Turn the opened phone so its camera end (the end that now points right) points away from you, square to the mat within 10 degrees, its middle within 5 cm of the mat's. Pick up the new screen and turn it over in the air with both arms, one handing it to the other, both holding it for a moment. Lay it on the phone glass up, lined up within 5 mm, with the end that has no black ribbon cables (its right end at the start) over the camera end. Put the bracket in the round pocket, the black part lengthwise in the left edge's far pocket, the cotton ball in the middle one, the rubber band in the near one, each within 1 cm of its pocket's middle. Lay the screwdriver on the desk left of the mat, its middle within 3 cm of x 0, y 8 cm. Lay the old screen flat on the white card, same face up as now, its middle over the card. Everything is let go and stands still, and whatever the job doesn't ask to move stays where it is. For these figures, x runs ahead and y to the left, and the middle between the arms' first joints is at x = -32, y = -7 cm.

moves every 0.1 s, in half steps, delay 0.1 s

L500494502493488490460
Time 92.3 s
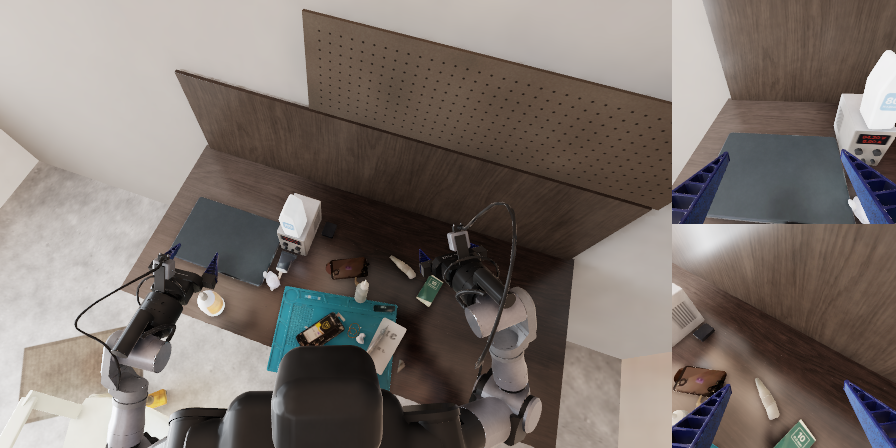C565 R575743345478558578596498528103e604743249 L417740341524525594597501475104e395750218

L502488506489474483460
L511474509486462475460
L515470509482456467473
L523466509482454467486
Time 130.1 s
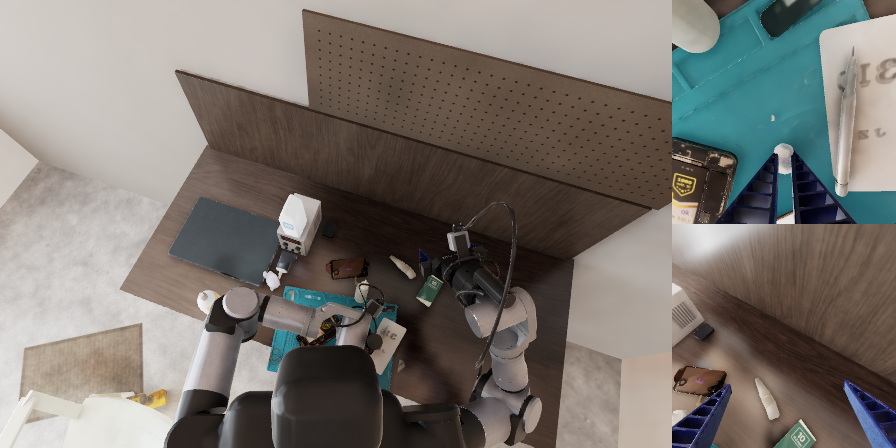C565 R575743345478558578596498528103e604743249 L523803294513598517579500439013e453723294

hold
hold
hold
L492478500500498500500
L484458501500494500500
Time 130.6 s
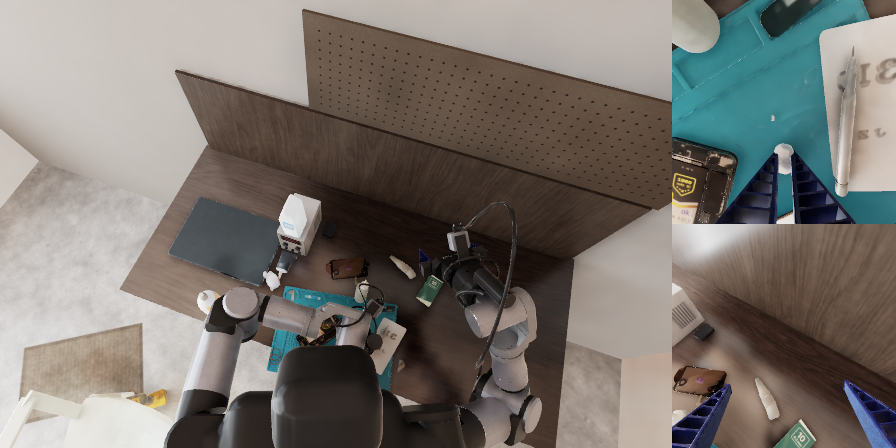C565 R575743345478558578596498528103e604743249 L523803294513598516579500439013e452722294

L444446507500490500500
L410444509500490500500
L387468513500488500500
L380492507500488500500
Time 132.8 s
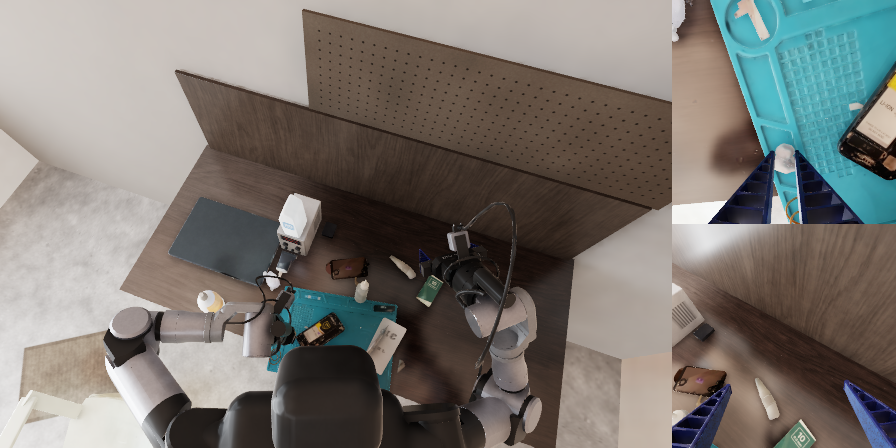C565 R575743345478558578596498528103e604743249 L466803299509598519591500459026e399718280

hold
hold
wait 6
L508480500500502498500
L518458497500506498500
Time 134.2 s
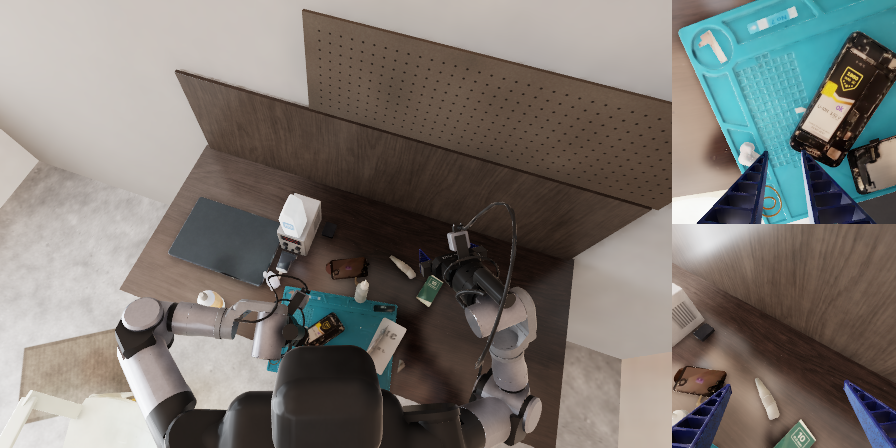C565 R575743345478558578596498528103e604743249 L480794296513597519589497454032e408717286

L625500486502514494500e608542529
L625506486502512494500
L623510486502512496500
L621512487502512496500
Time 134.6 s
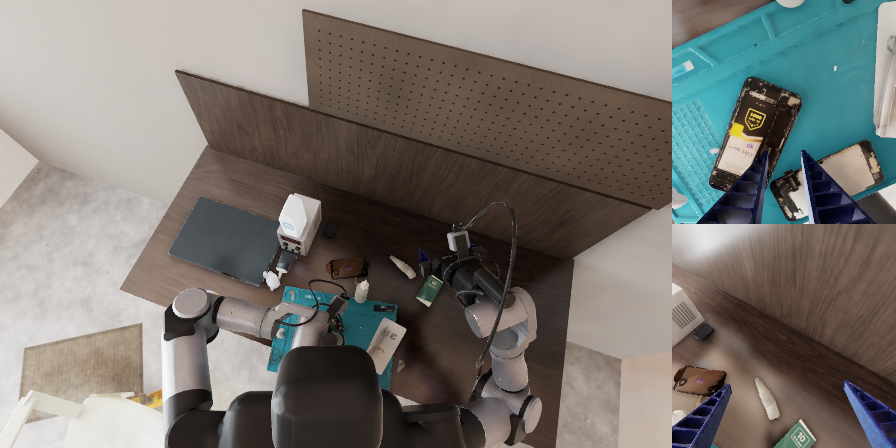C565 R575743345478558578596498528103e604743249 L506794293519596518583494445032e431724293

L621514487502512494500
L617514487502512494500
L588512491502508498500
L564508494502506498500
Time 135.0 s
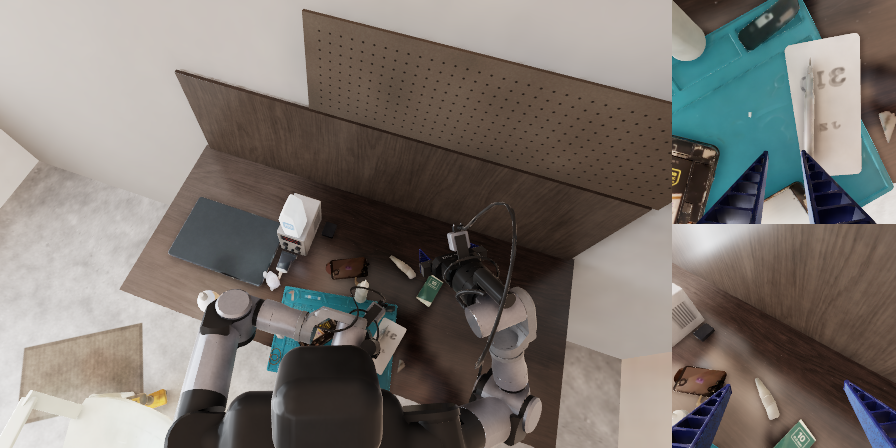C565 R575743345478558578596498528103e604743249 L530797290524595517578491439032e451727292

L530504500
L510500499
hold
hold
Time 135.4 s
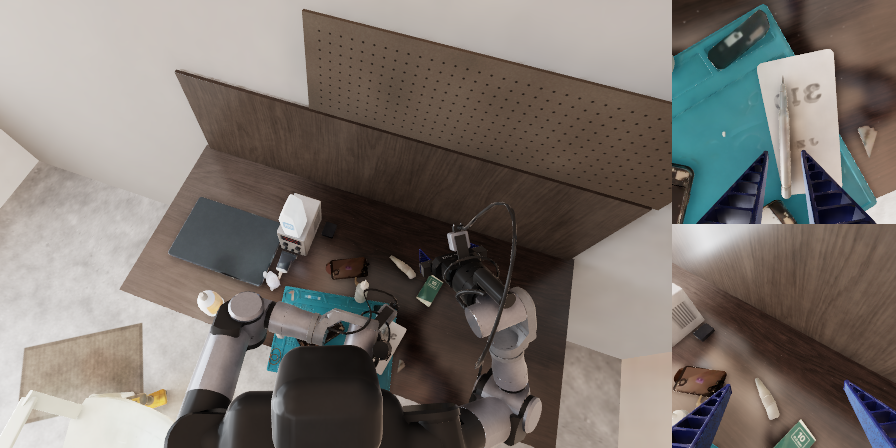C565 R575743345478558578596498528103e604743249 L536797290526595517577491437032e457727291

hold
L502510498500500502494
L502522496500498502494
L502524498500498500491
L500524498500500500494
L500514498500500500488
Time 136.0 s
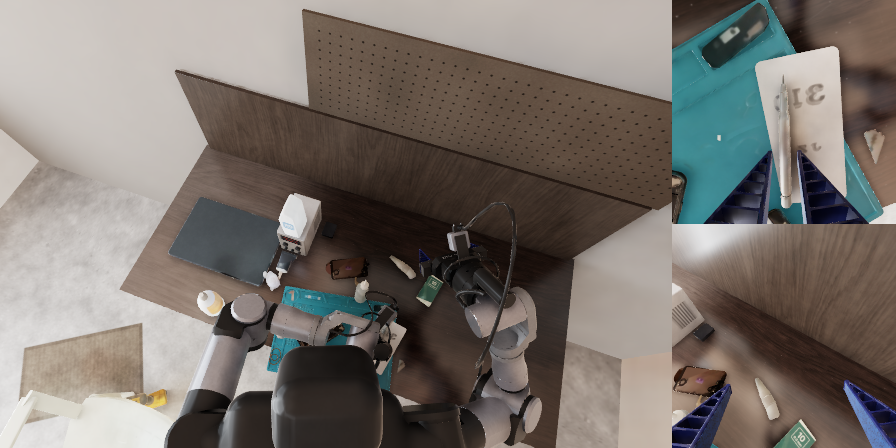C565 R575743345478558578596498528103e604743249 L536801290525595518578492438024e457728290

L500506496500500500488e502492504
L502500498500500500490e502490504
L500498500500502500493
L500500500500500500494
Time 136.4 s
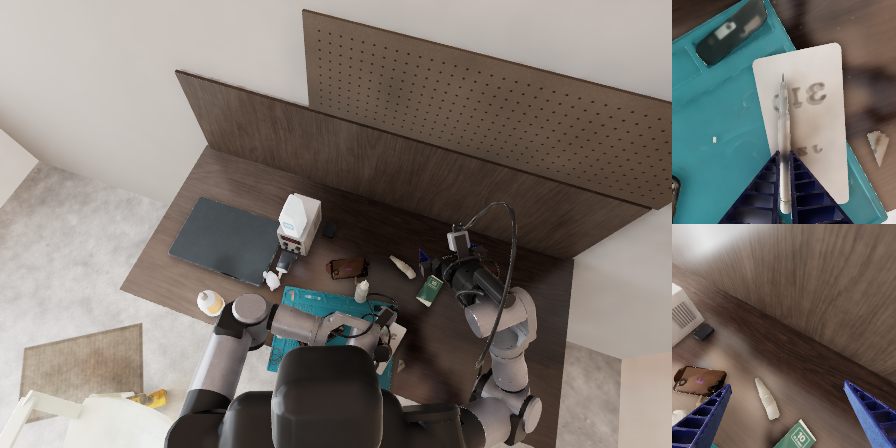C565 R575743345478558578596498528103e604743249 L537802289525595518578492437010e458728291

L500500500500500500495
L500500500500500500495
L500500500500500500504
hold
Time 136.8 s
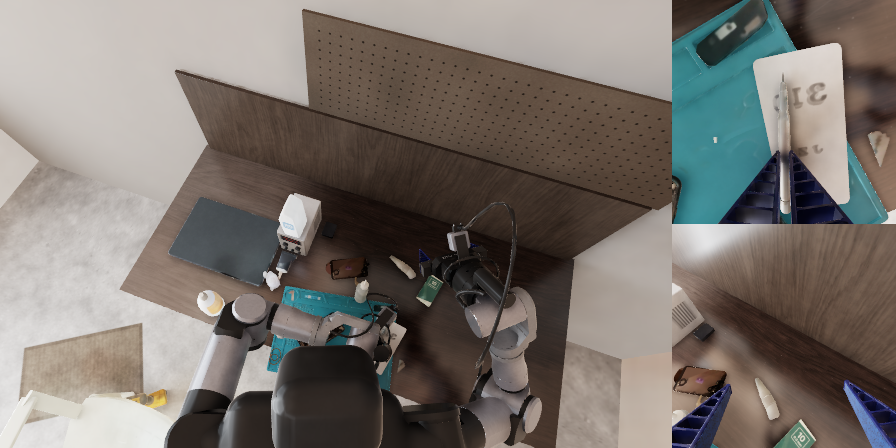C565 R575743345478558578596498528103e604743249 L536802289525595518578492437010e458728291

hold
hold
L490480501500496500500
L482460503500492500500
L447450515500488498500
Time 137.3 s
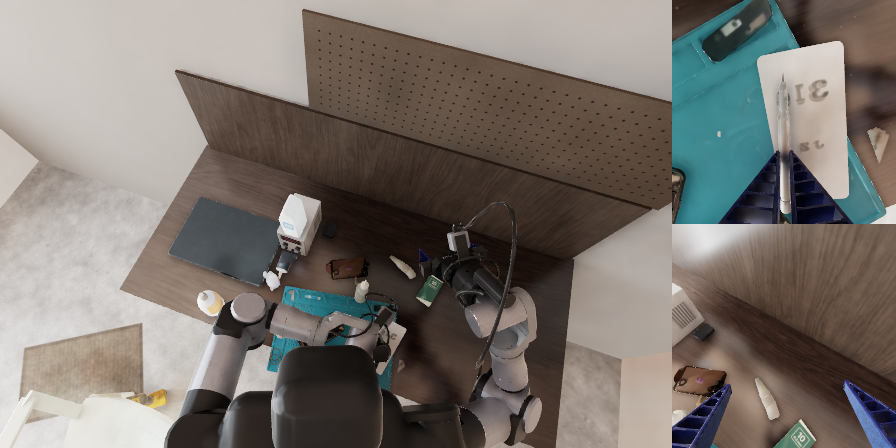C565 R575743345478558578596498528103e604743249 L535800289524595518579492439010e455727291

L411454521500482498500
L385472527500480500500
L383488521500482500500
L377500522500480500500
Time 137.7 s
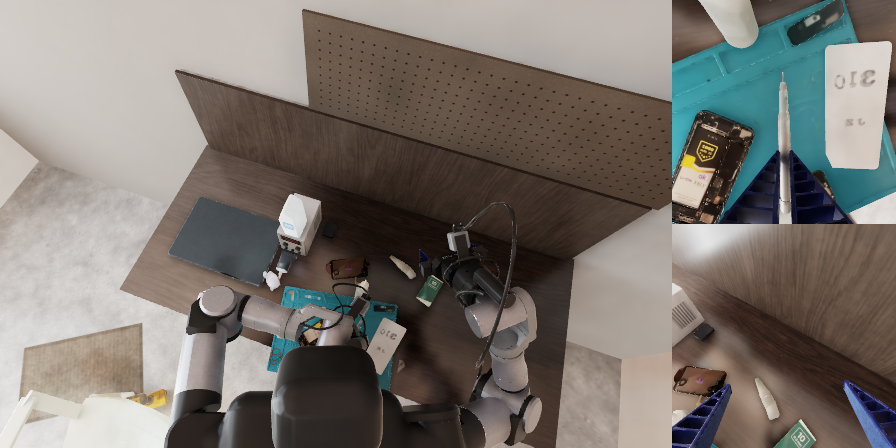C565 R575743345478558578596498528103e604743249 L516793294522595521586491450010e439724294

L379502521500480500500
L381506523500480500500
L381506523500478498500e385500451
L381510523498478498500e388498439
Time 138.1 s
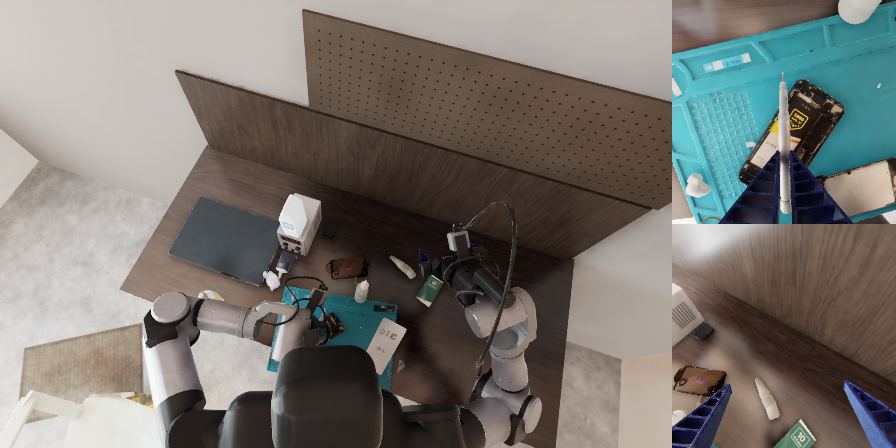C565 R575743345478558578596498528103e604743249 L490793300518595525593492464010e415722288

L381514523498480500500
L387514523500480500500
L395514520500480500500
L423514515500488500500
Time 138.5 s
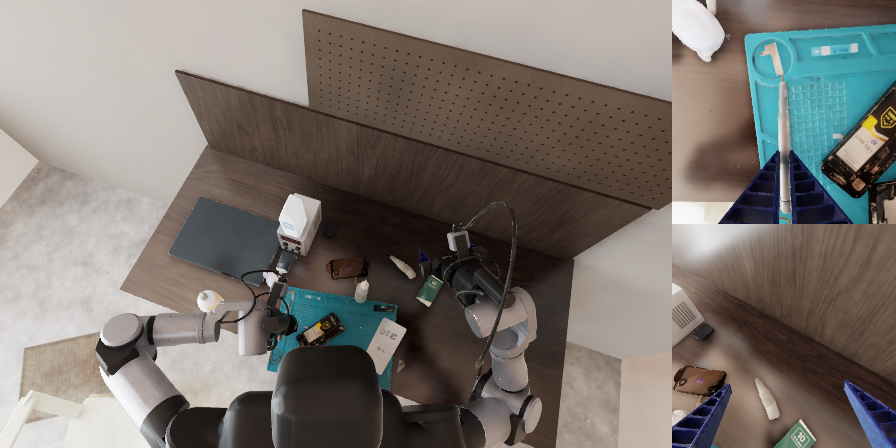C565 R575743345478558578596498528103e604743249 L466796305514595527597491478010e395719276

L444516509
L472522506e482510475
L488528503e495522486
L500526500
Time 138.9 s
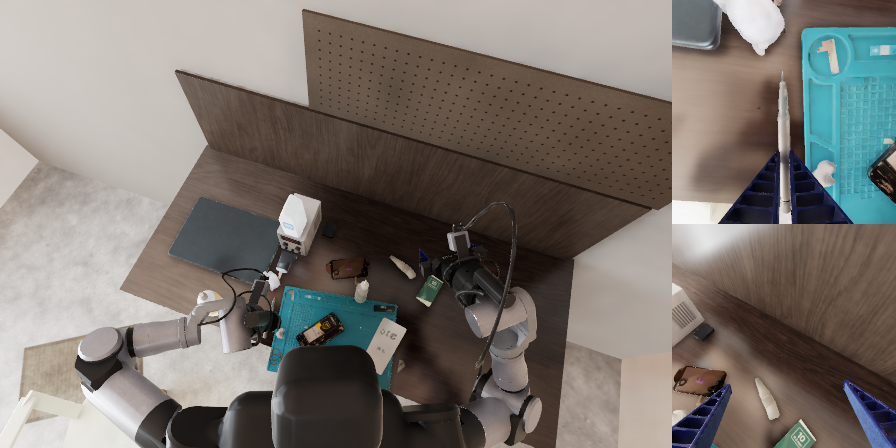C565 R575743345478558578596498528103e604743249 L457800307513595527598492481010e388717269

L500522500
L500512498500498500514
L500504498500500500513
L500502498500500500509
